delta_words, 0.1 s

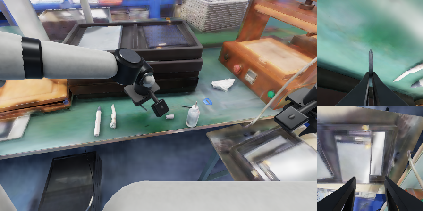R 366 339 250, 9 100 3, -42 1 91, 38. L -70 404 409, -23 94 24, -73 0 -68, 4. Base. Camera 455, 0 72 70, 100 0 0

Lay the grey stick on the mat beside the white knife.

R right 0 tipaway 0 open 1 L left 8 up 3 near 5 tipaway 1 cw 10 close 4 B500500500
